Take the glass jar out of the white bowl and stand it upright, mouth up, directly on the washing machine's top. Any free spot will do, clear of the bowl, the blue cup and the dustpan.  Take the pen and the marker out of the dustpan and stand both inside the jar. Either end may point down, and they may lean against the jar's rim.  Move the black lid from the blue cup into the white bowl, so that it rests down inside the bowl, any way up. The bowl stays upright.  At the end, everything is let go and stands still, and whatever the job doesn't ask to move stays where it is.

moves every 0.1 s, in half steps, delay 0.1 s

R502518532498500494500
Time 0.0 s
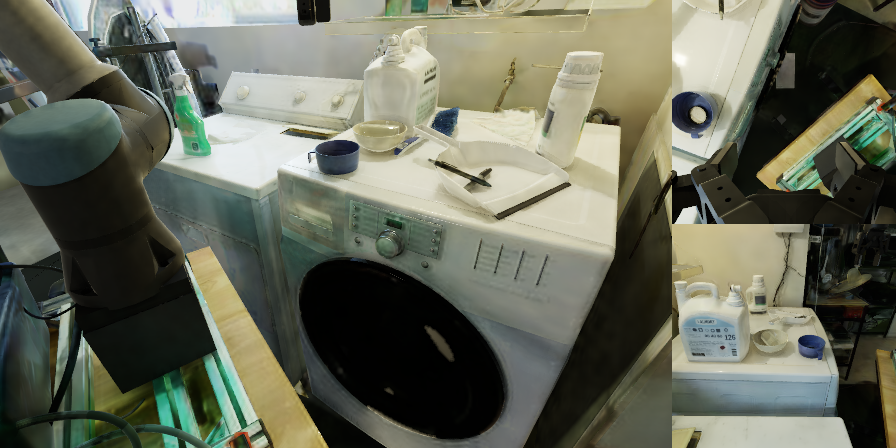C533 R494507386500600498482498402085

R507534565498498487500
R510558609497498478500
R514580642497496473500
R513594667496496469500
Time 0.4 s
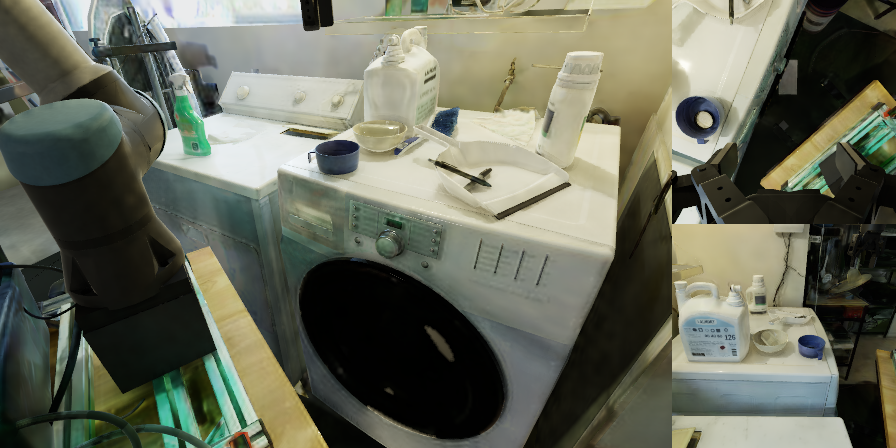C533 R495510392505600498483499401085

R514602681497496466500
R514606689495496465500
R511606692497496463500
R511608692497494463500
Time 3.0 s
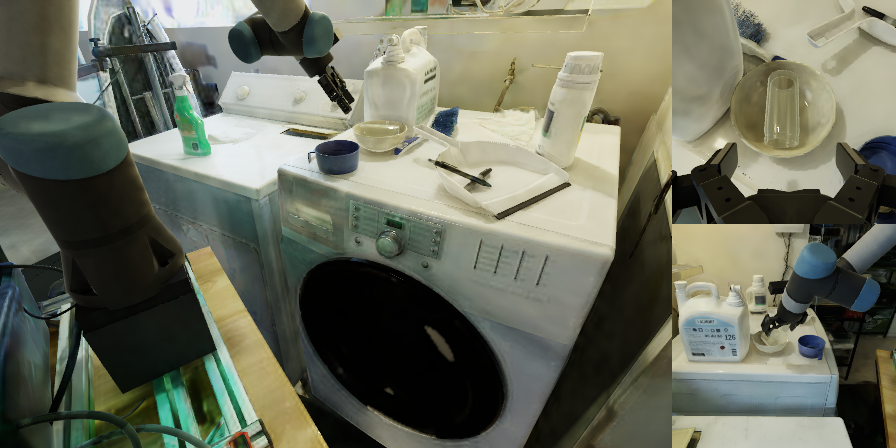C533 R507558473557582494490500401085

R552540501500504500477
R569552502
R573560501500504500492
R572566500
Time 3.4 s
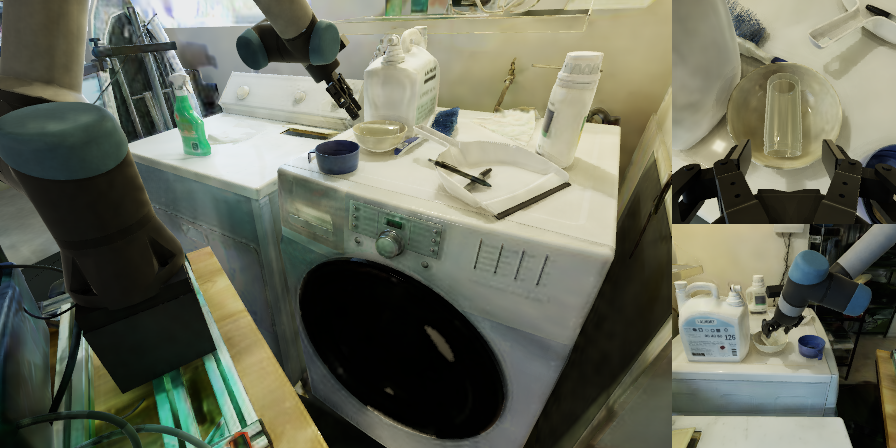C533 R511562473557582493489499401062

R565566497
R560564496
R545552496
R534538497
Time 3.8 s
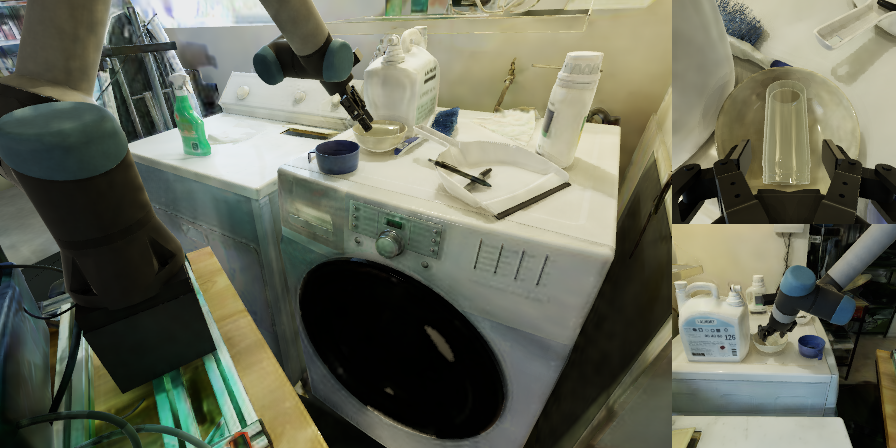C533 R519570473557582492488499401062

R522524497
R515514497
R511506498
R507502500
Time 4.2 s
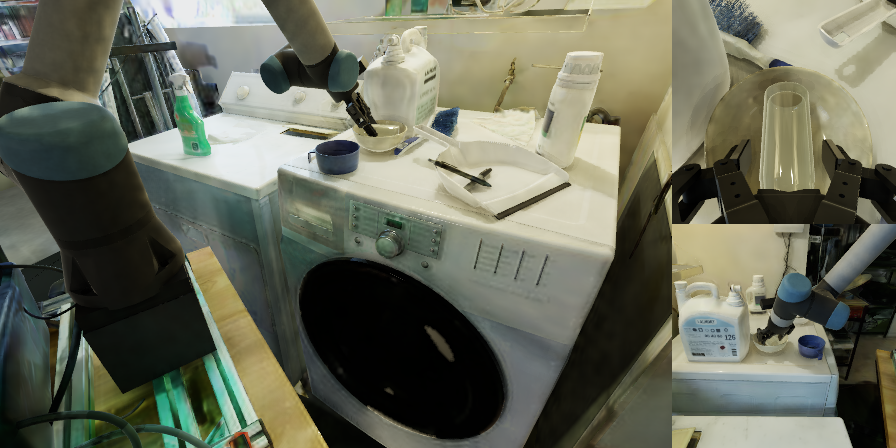C533 R522574473557582492488499401062

R507500500
R506500501
R504500499503500501460
R503500501503500501460
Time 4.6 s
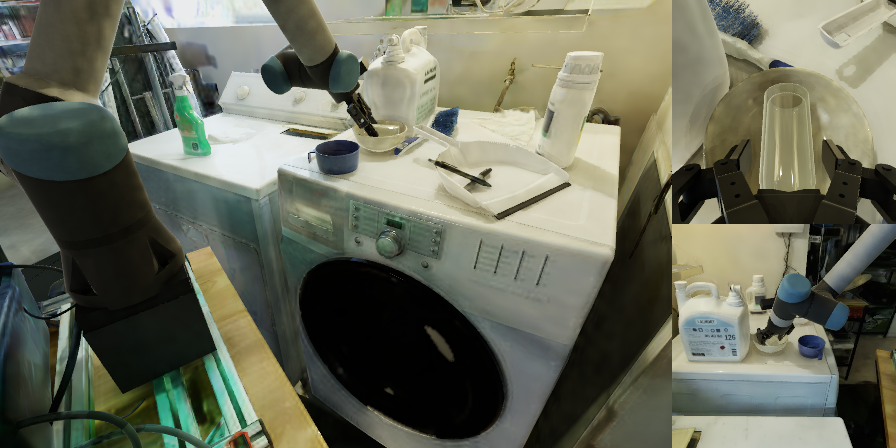C533 R522574473557582492488499401062

R502500499503500501460
R499500498500500500460
R499500498500500500460
R496500498498500501460
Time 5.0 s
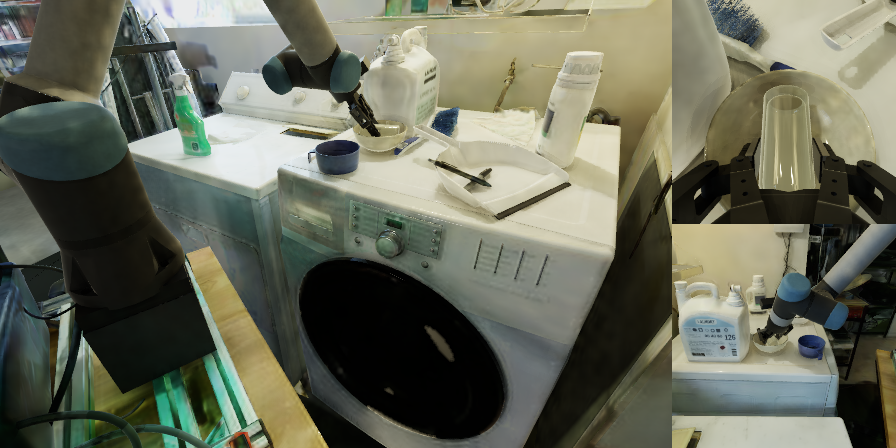C533 R523574473557582493488500401043

R496500498498500501460
R496500498498500501460
hold
hold
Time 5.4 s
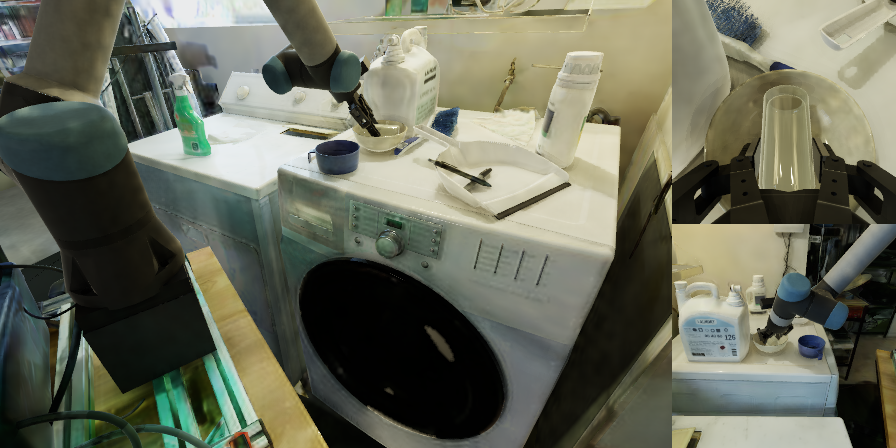C533 R523574473557582493488500401043

hold
R497474499
R497446499
R499408496502500503490
R501374494502502506490
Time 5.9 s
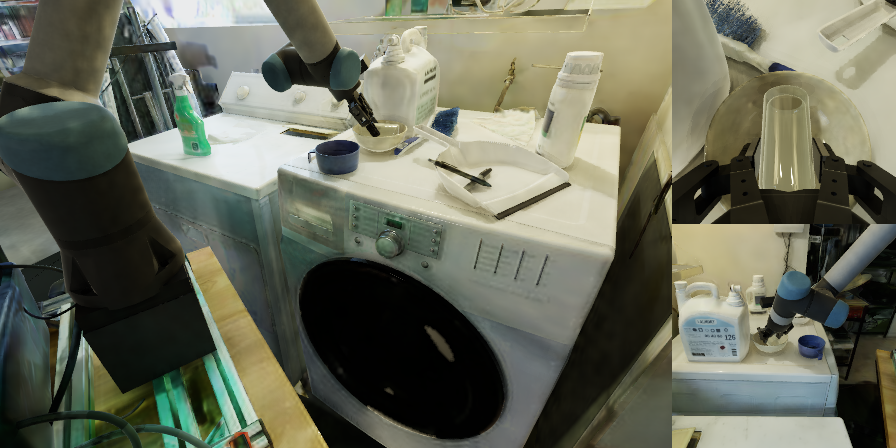C533 R522572473556582493488499401043

R508362473510506529490
R515358451517512551490
R521370431525516573490
R523384417530520588490
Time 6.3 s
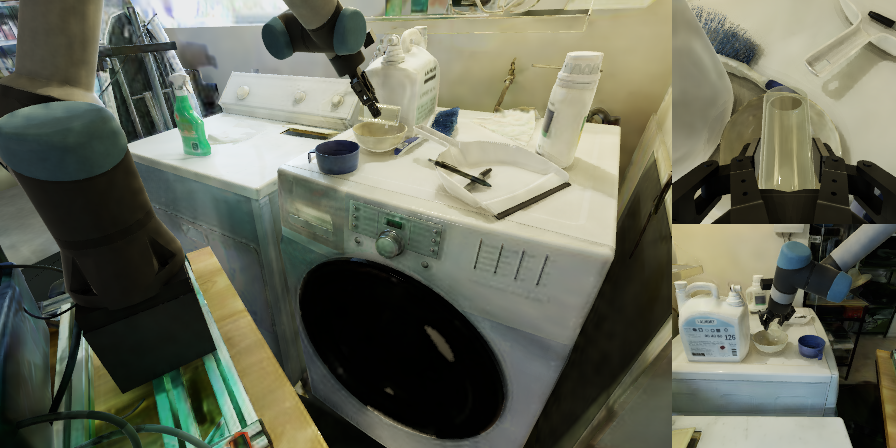C533 R523558470547588494486501401043

R523402409533522596490
R523416405535524599490
R523438405535524599490
R525456404536524601490
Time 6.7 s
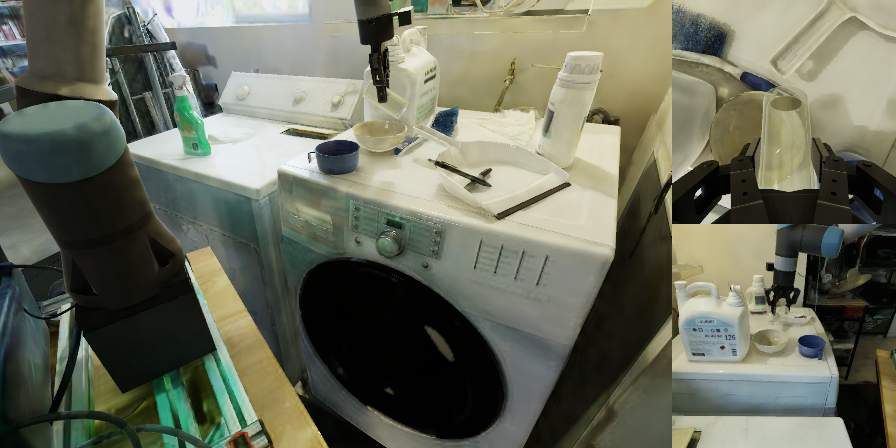C533 R526548459509600503476505403043

R526482406536524601490
R528502406535524602490
R530526405535524602490
R532542404535524602490
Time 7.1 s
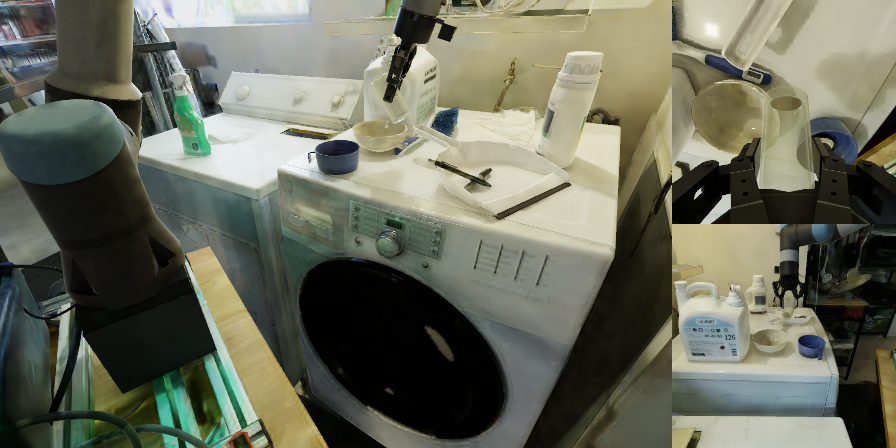C533 R528545447468593518464505407043

R529568418530522588490
R525590430526518574490
R519604453517514551490
R513614472511508531490
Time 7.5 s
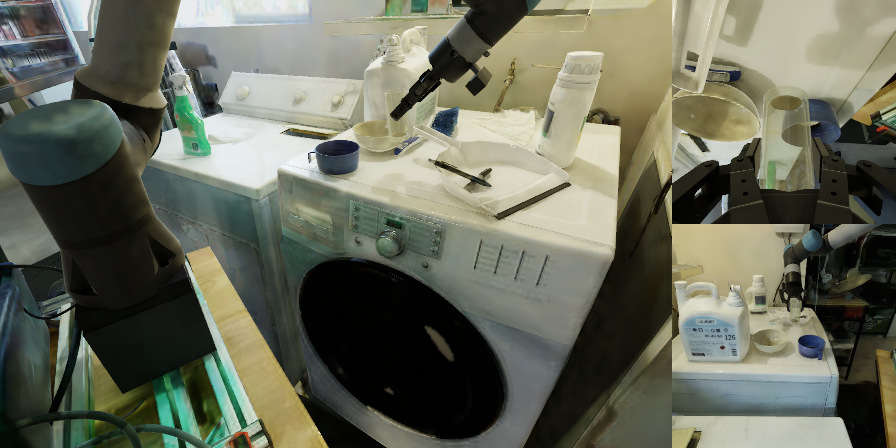C533 R531553437438571532455501411043

R509596484506504516490
R506576494503502508490
R502554496
R502538499
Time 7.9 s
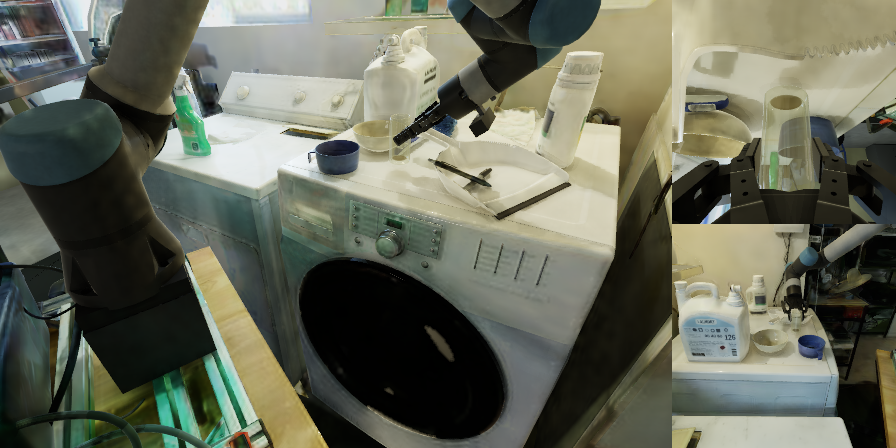C533 R533565434432564537452500412043

R500524500
R500514500
R500508500
R500506500
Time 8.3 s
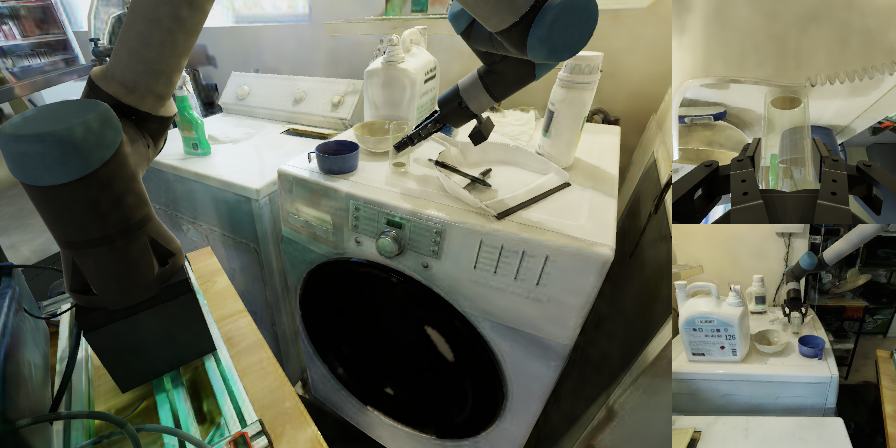C533 R533568434432563537452500412043

hold
hold
hold
hold
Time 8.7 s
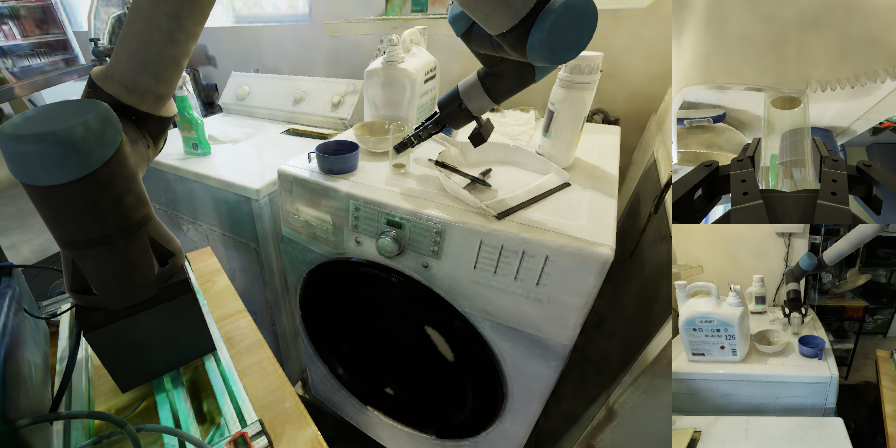C533 R533569434432563537452500412043

hold
hold
R500498500500500500529
R500498500500500500529
R500498500500500500529
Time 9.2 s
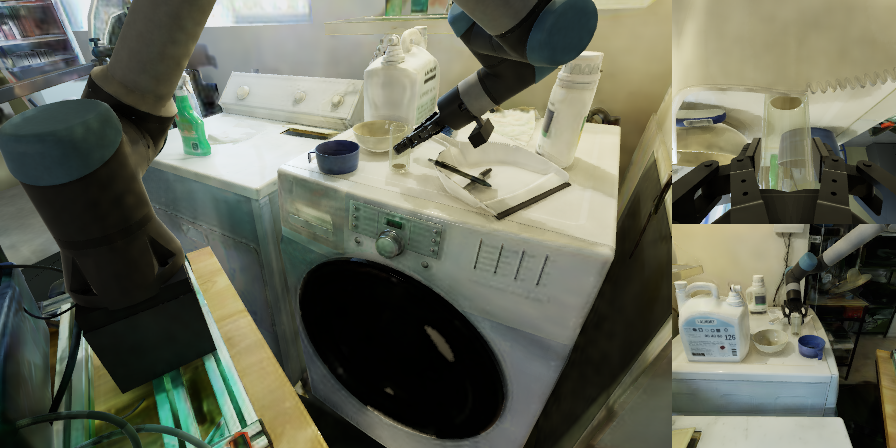C533 R533569434432563537452500412043

R500498500500500500529
R514480493500500500522
R526464485500500500508
R545440474
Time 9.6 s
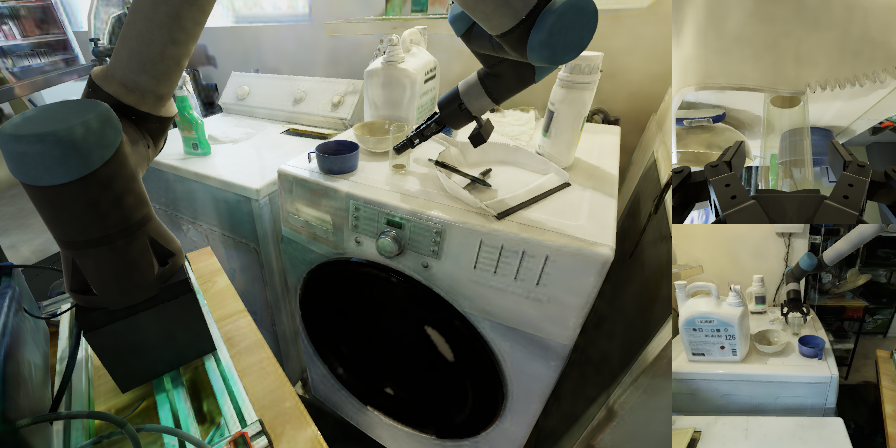C533 R533568434432563537452500412071

R561420466
R570410450495490479460
R573406436488480460460
R565418425483470439460
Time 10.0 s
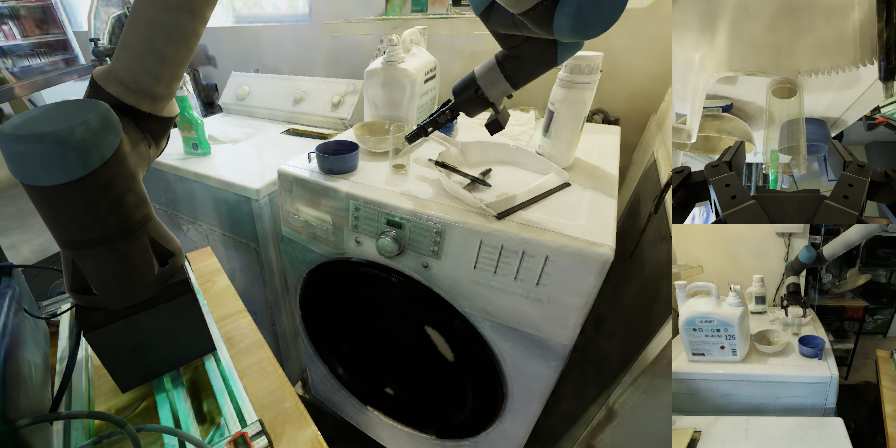C533 R539561430432564536453500412071

R556430419477464424490
R549442419475458416465
R542450419473456410479
R538460421472456408491
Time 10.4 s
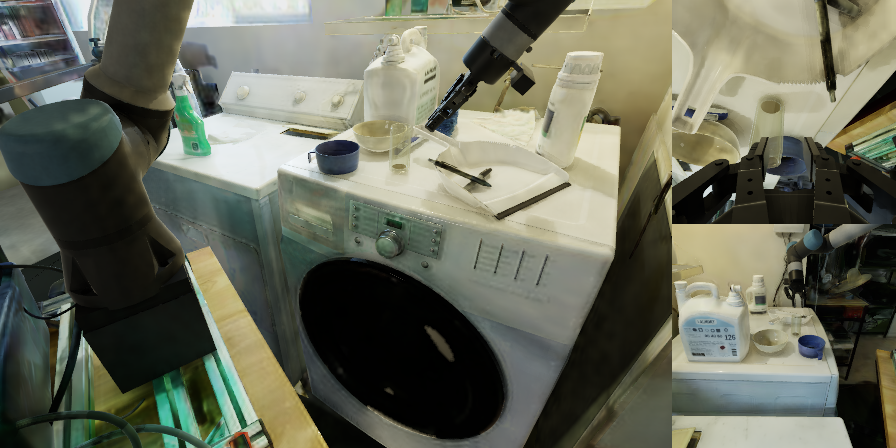C533 R546553420449584521467504406031

R536466421472454408491
R526492439477464426500
R516514456483474446500
R508518476489484466500
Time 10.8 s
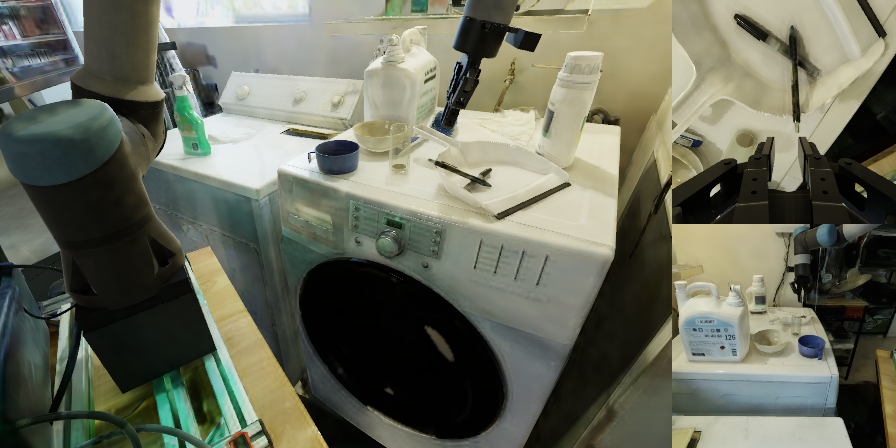C533 R551550411480598505485502401022

R504516488495492482500
R499508496498496489500
hold
hold
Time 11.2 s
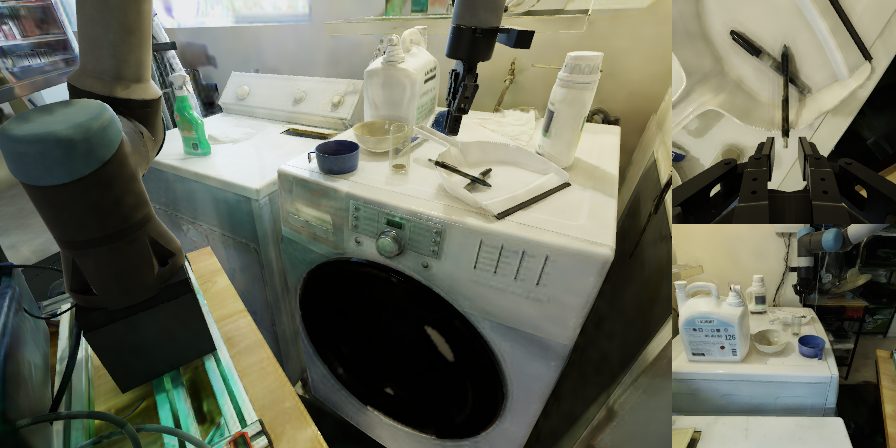C533 R551552409490600501490500401022

hold
R499496503
hold
hold
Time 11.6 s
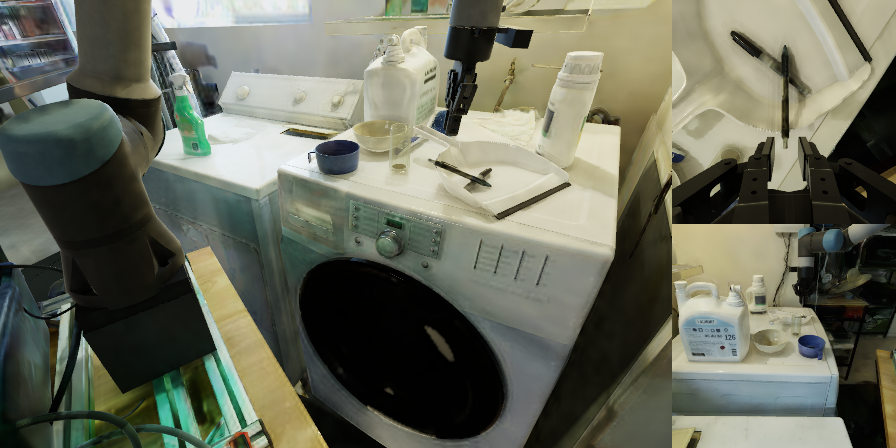C533 R551552409492600501490500400022

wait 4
R509524499
R518548498
R525578498
R529604497498502501500
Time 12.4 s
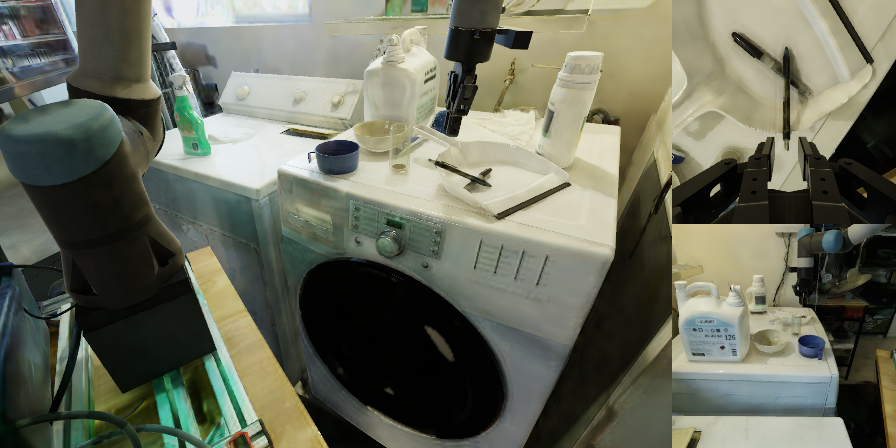C533 R552554409492600501491500400022

R521616498
R511620498
R503598498
R498576497
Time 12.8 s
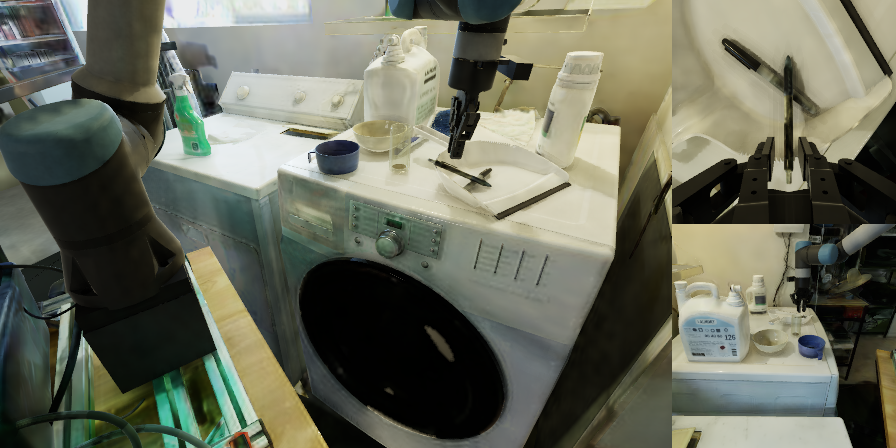C533 R555566409492600501490500400022

R498550497
R498532497
R498522497
R498514497
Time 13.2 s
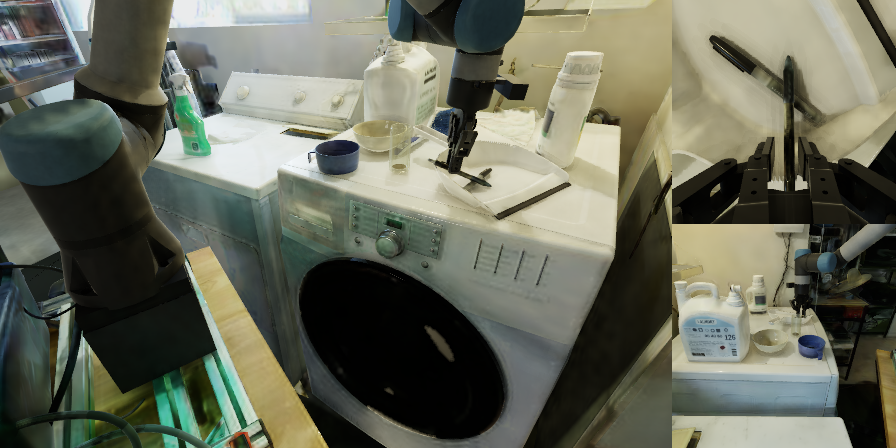C533 R555572409492600500490500400022

R498512497
R498510497
R499506498501502502478
R499502498501500502478
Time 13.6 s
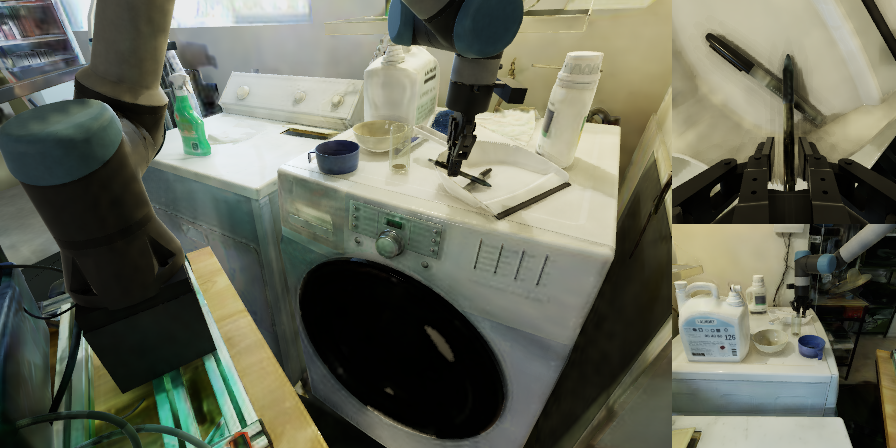C533 R555573409492600500490499401022

R500500500501500502478
hold
R500498500500500500491
R500498500500500500490
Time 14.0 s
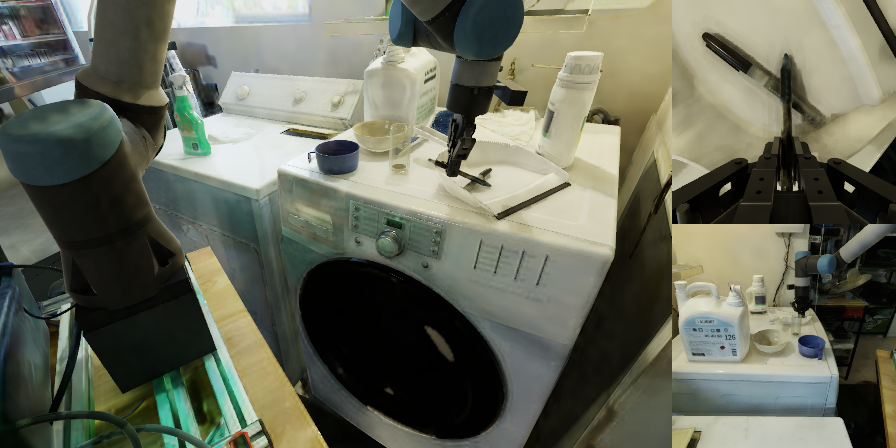C533 R554574409491600501490500401010

R501498502500500500490
R503472501
R503446501
R501408504502500503490
R498376508502500506490
R477362527506504530490
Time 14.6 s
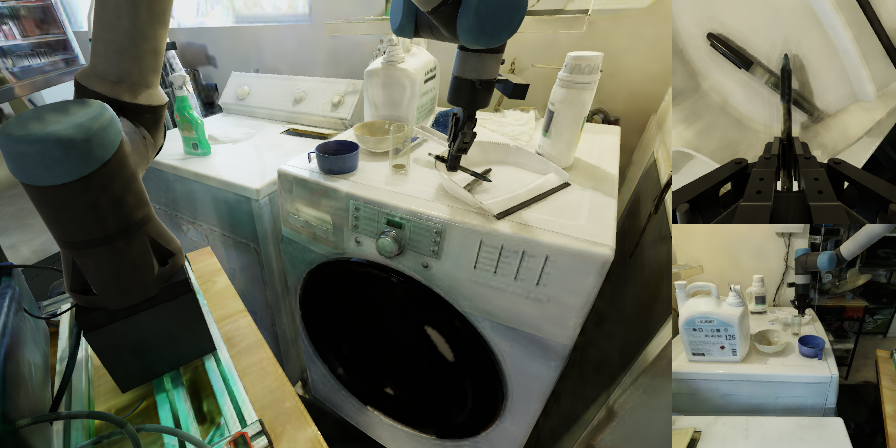C533 R554570409490599501490500401010

R456356546509506552490
R435360565513508573490
R422364577515510586490
R413370585518512594490
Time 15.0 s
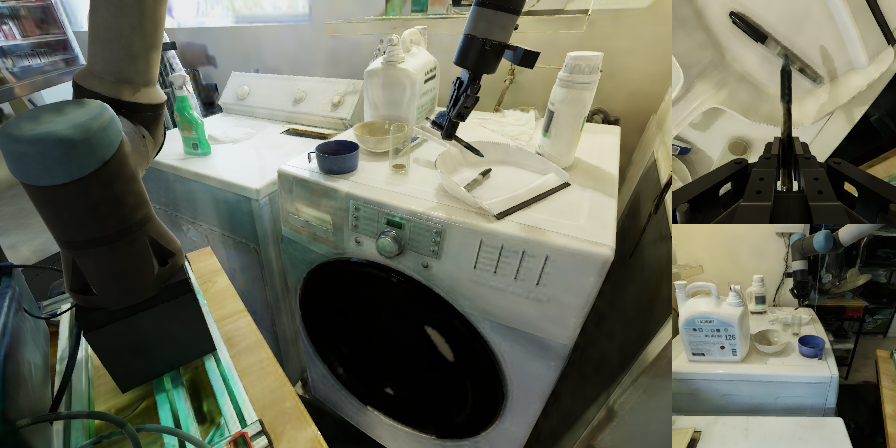C533 R550554413471596504487500401010

R409372587518512599490
R409374590518512601490
R409376590518512601490
R417398587517510597490
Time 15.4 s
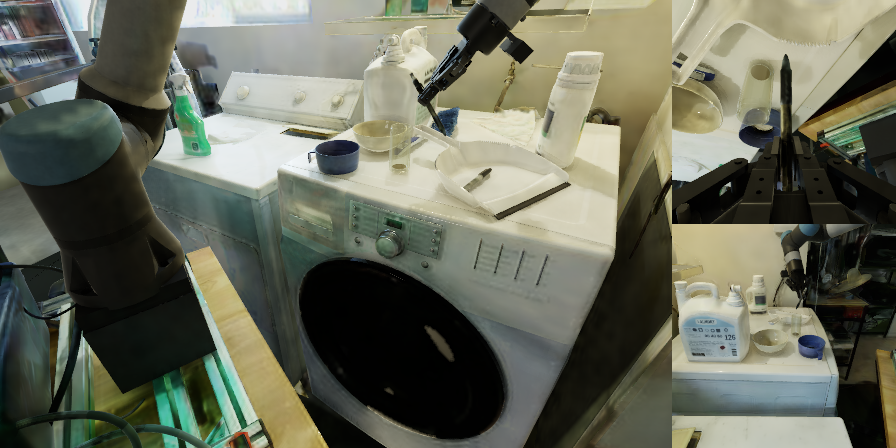C533 R539540423436575513482501402010

R423420583516510593490
R446460563511508567490
R467494541509506545490
R483508526504502524490
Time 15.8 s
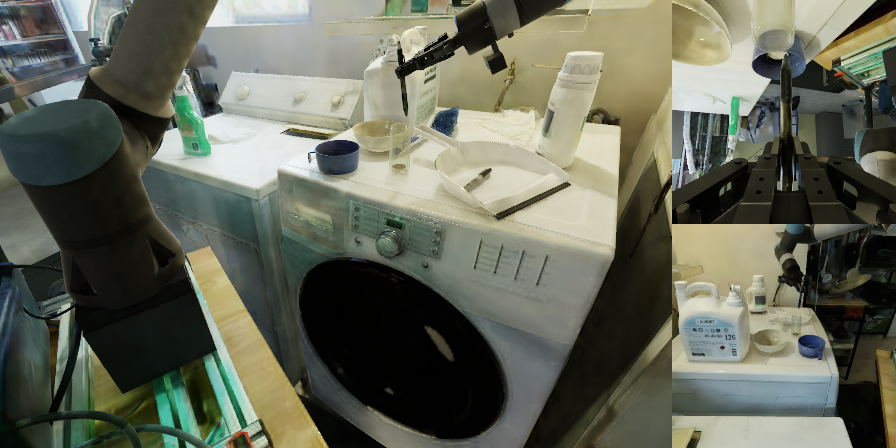C533 R530530432413545520477500403010

R493512514502500511490
R497508509
R497504507
R499500506
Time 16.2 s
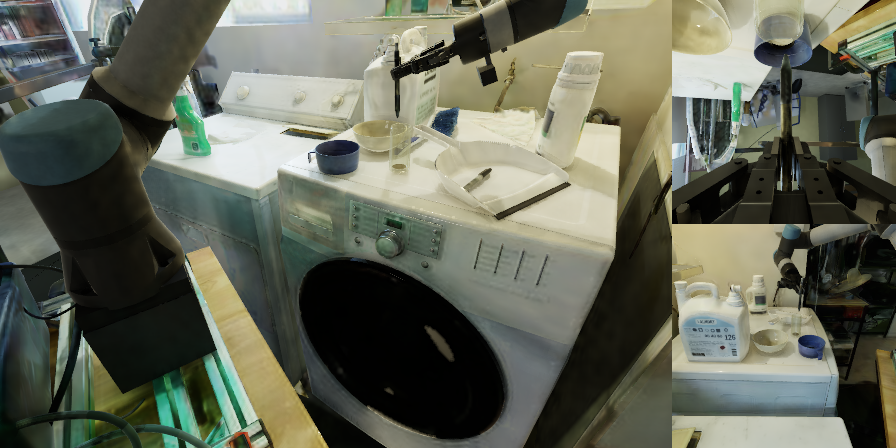C533 R528531434410538521477499403010

R498498504
hold
hold
hold
hold
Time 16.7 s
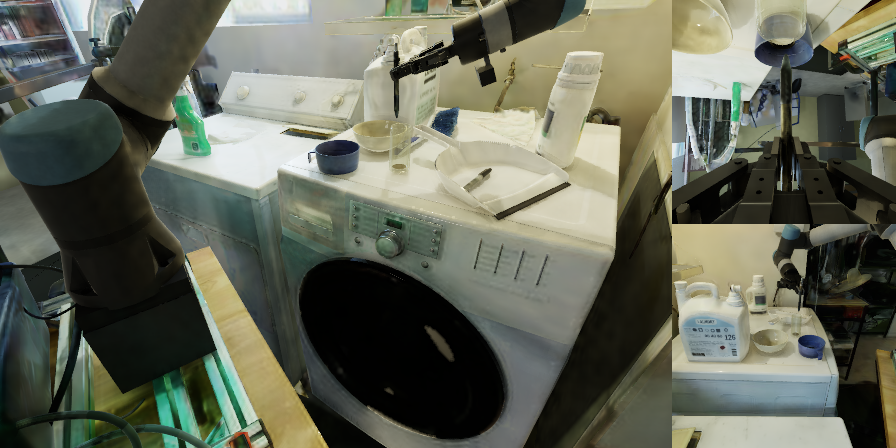C533 R528531434410538521477500403010

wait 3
R502510499
R504522499
R506548498
R506570498
R507588496
R507600496
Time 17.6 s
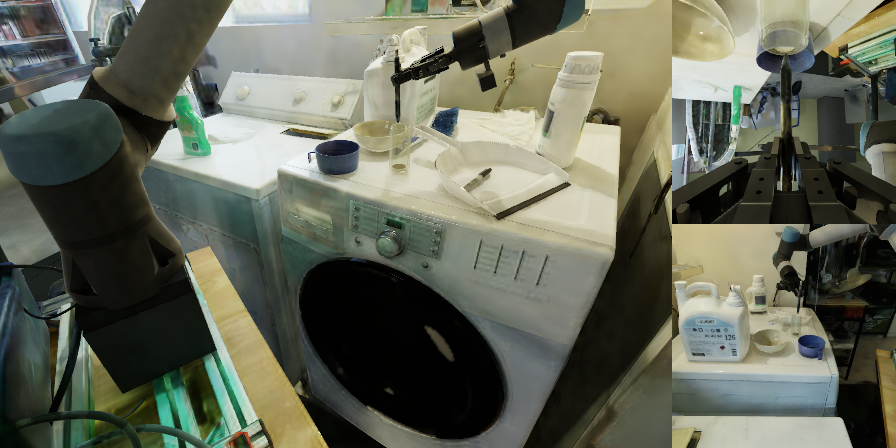C533 R529535435410539521477500403010

R507600496
R506598494
R504582495
R503566493
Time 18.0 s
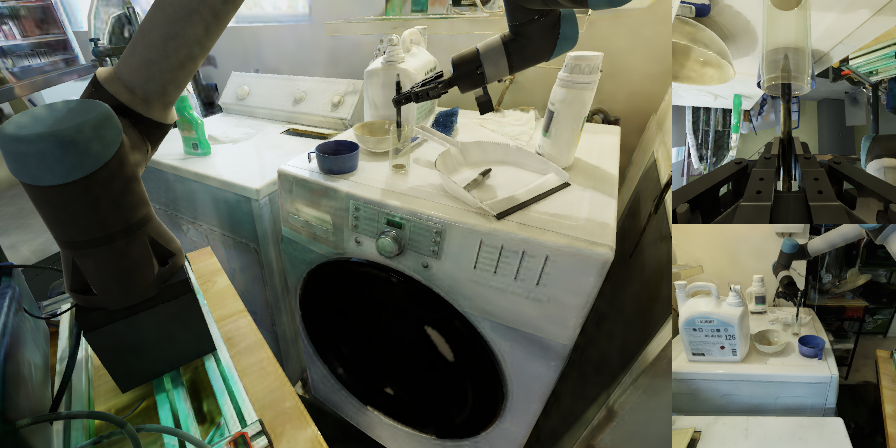C533 R530546435410539521477500403010

R501544494
R500530493
R498518494
R498514494
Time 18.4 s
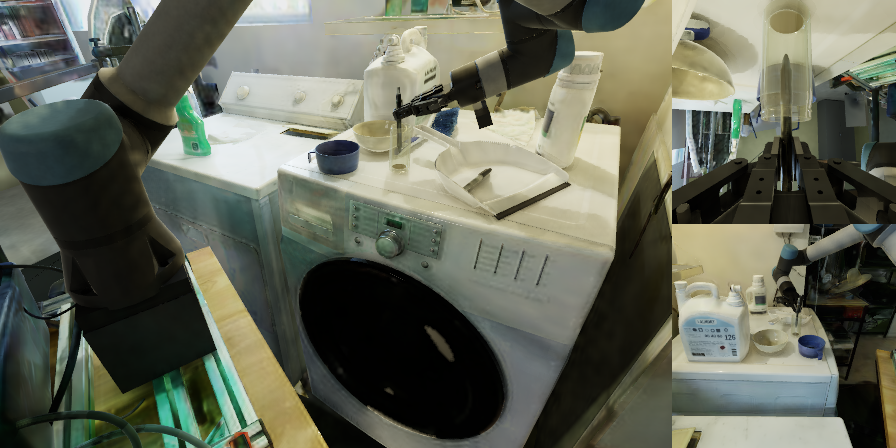C533 R530552435410539521477500403010

R498510494499502503514
R498508494499502503514
R498508494499502503514
R499506496499500503514
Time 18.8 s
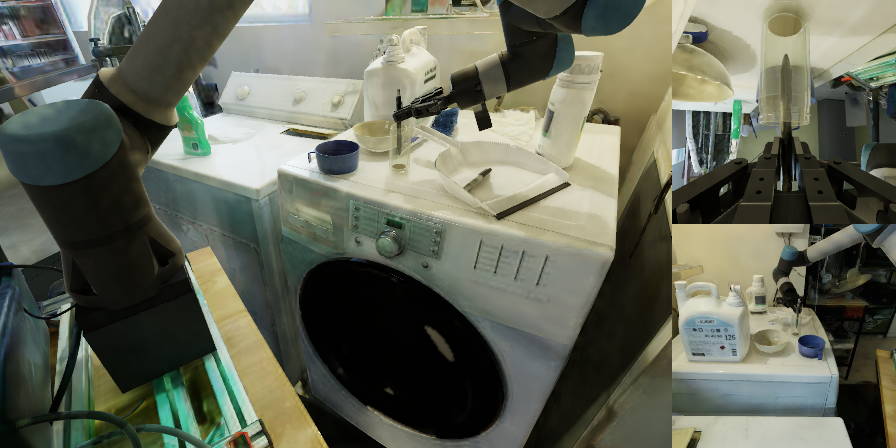C533 R530552434410539521477500403014

R499504498501500502505
hold
hold
hold
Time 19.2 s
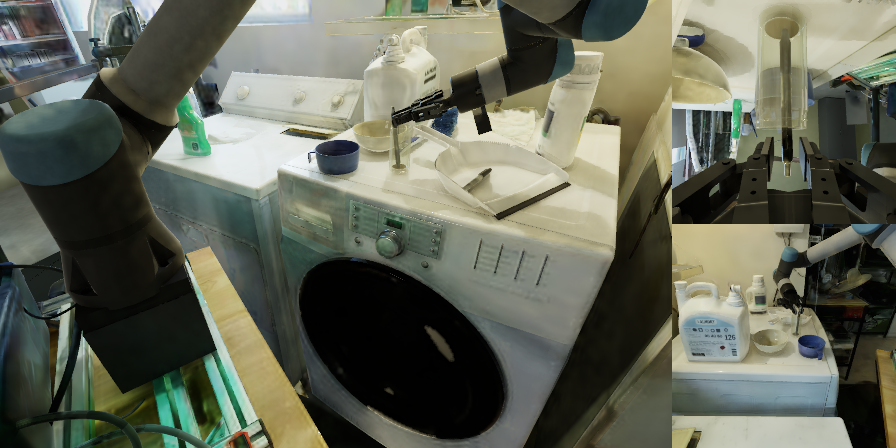C533 R530553434410538522477500403023

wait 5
R515480497
R530460494
R549432486499498496500
R565410478501496494500
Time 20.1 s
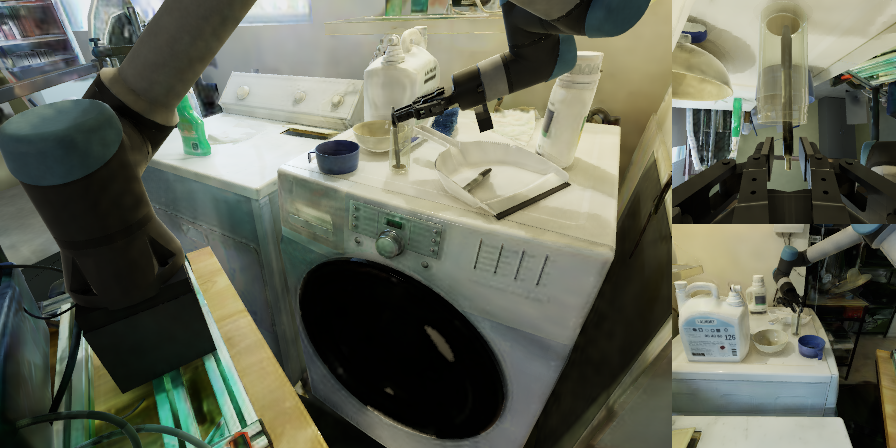C533 R531551434410538522477500403023

R560390457506480477500
R552376438513466458500
R538372421517452440500
R527368412521444428500
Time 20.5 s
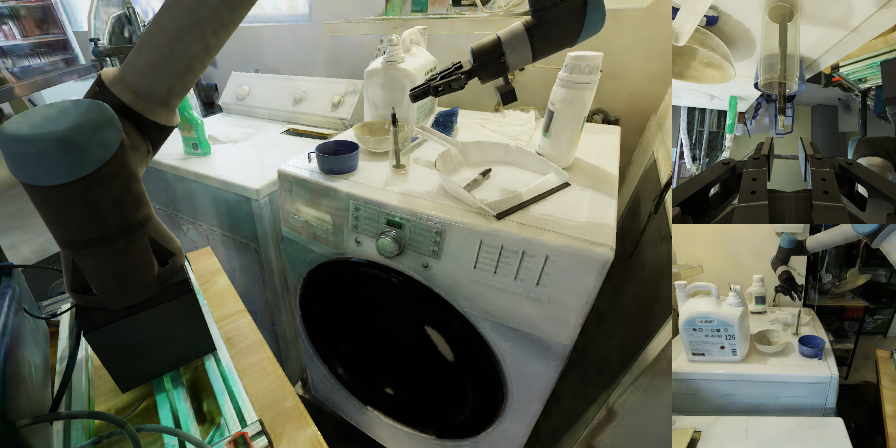C533 R538540430412544517483504401023

R526390410524438421500
R528412409525436418500
R537456415523434417500
R544492422525434416500
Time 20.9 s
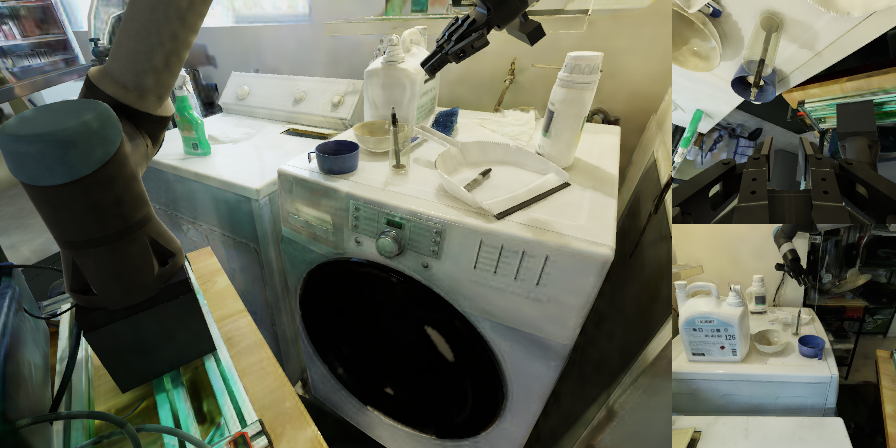C533 R541527419428569503511515402023

R558546429525434416500
R567588435525434416500
R576628441523434417500
R582654447522436418500
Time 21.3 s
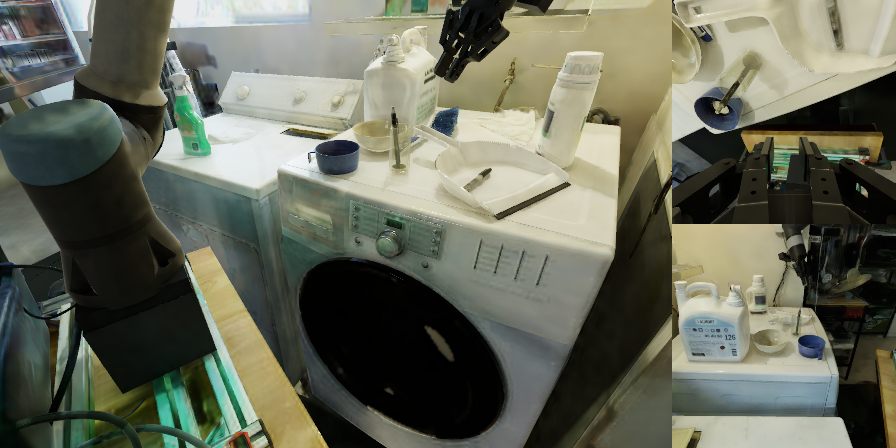C533 R548531411456590495543516411023

R581666452521442423500
R576670459518446430500
R555646468513460448500
R538622477510472464500
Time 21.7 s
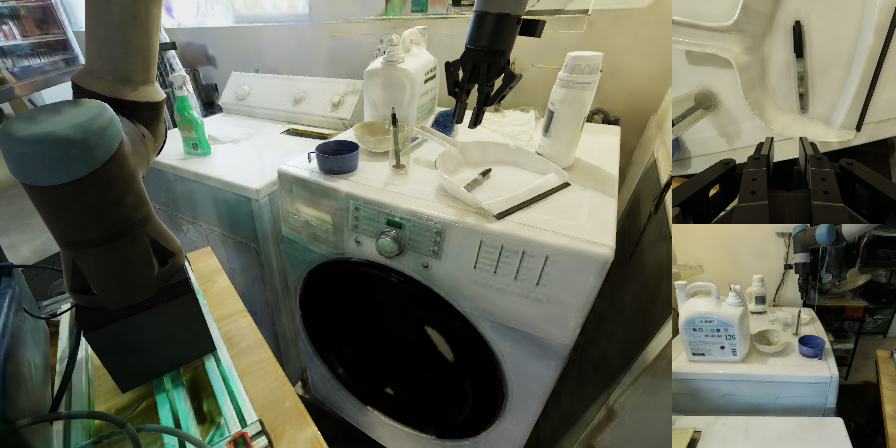C533 R558551405488599497567506426023

R520582484505484479500
R510552491502492489500
R503528493
R502516496
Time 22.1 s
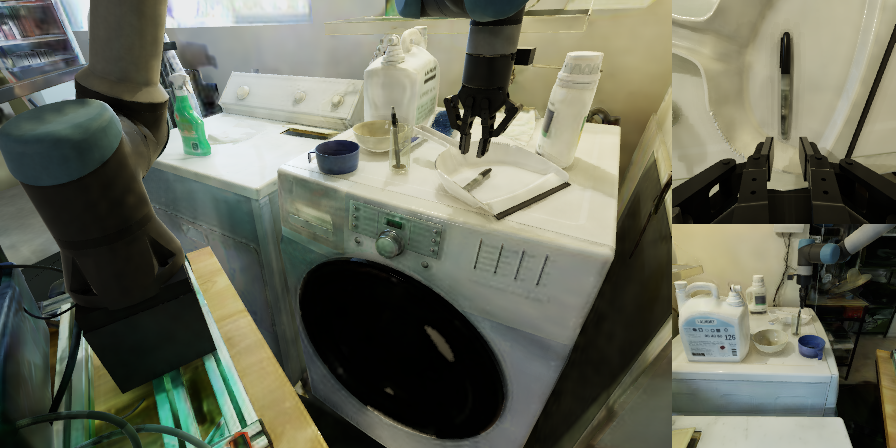C533 R561562403500600500574500433023

R501508497
R501506497
R501504497
hold
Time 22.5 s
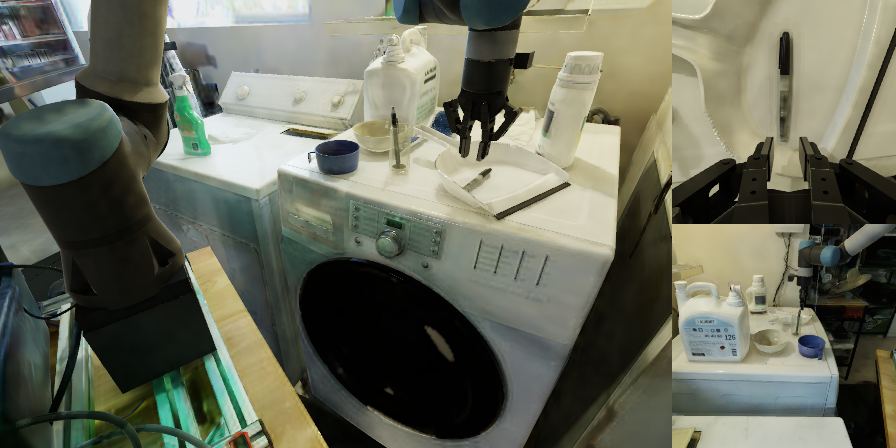C533 R562563403500600500574500433023

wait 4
R502516506501502502500
R503536512501504502500
R504558514
R507574517
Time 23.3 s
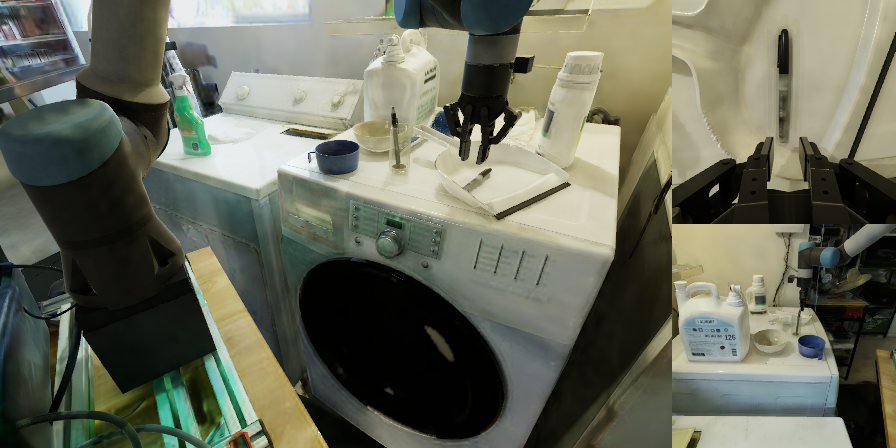C533 R562566403500600500574500433023

R503580515
R501582512
R499568510
R498552508
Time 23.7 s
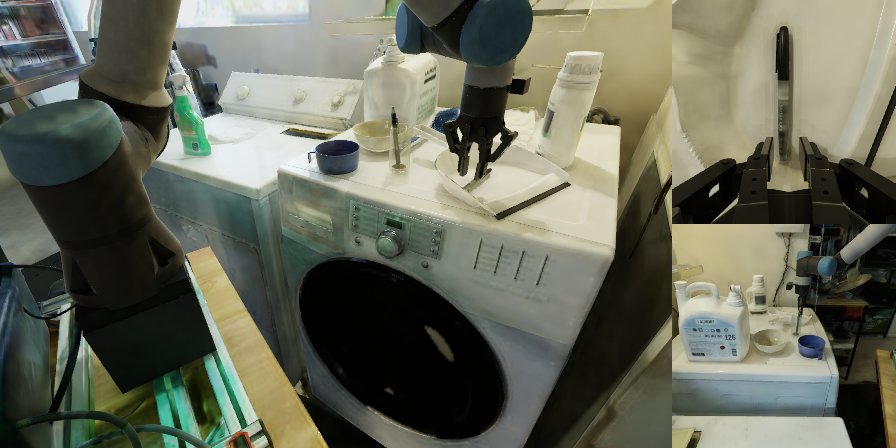C533 R563575404500600500573500432023

R497532507
R499518506
R499510506
R499504506
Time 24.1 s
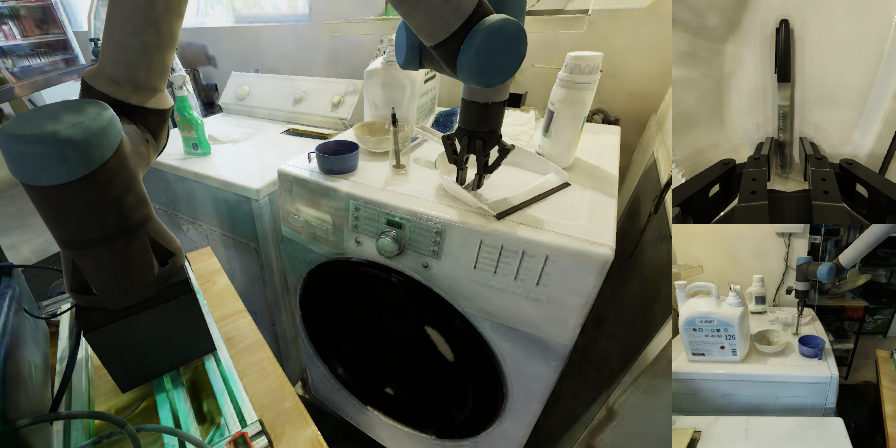C533 R563580404500600500573500432023

R499502506
R499500506
R499500506500502500476
R498500504500502500476
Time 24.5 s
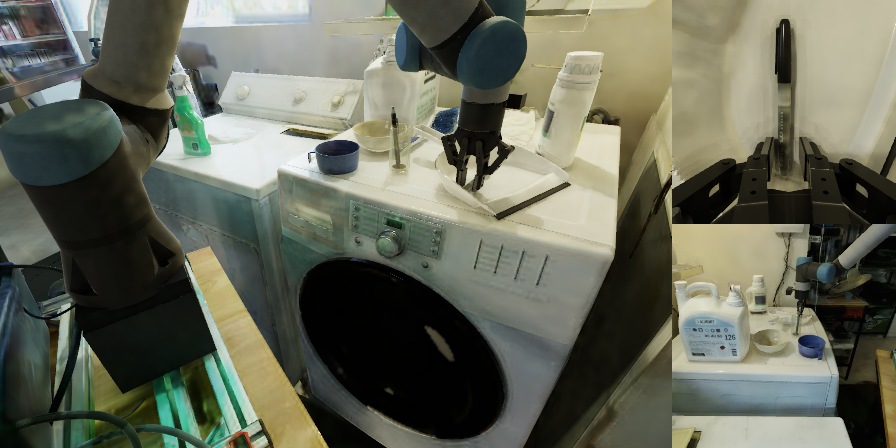C533 R563580404500600500573500432023

R499500503500502500476
hold
R500498500500500500490
R500500500500500500490
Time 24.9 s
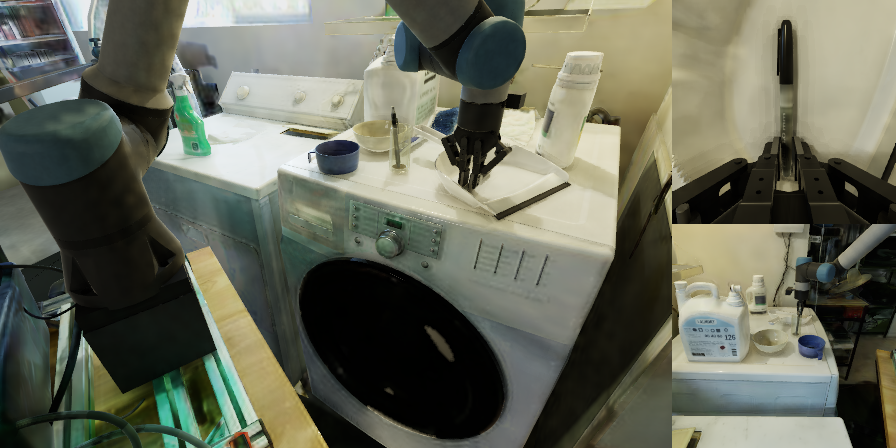C533 R562580405500600500573500431010

R500500500500500500490
R500470500
R500442500
R496400505498506508490
R492364510497512517490
R480356523492526539490
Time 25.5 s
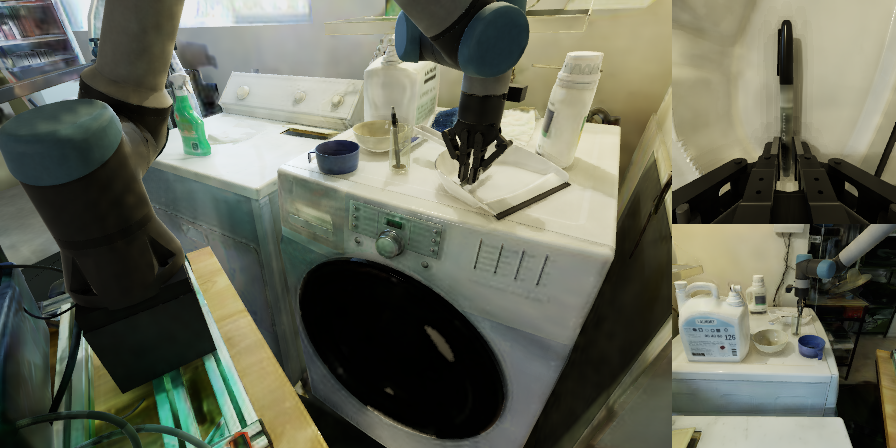C533 R562575405498600500572501431010

R467358534490538560490
R458366545488548575490
R450374551486556587490
R446382556485558592490
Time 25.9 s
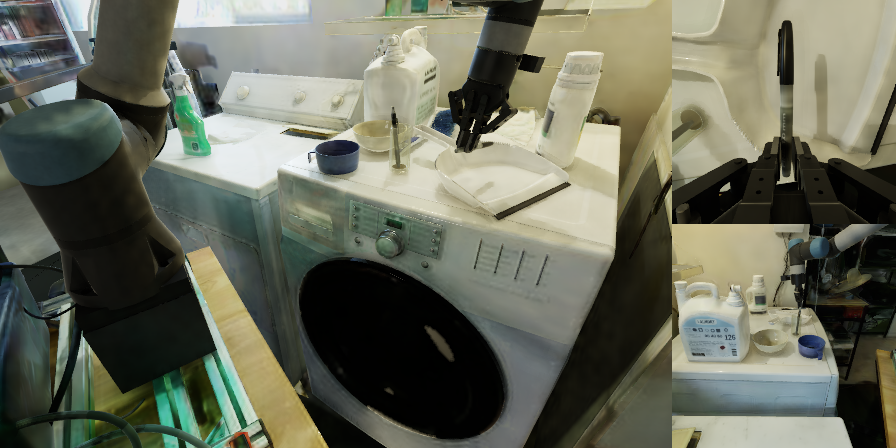C533 R559559409476597498560513421010

R444386557484560595490
R444388557483560596490
R445390558483562596490
R449390556483562596490
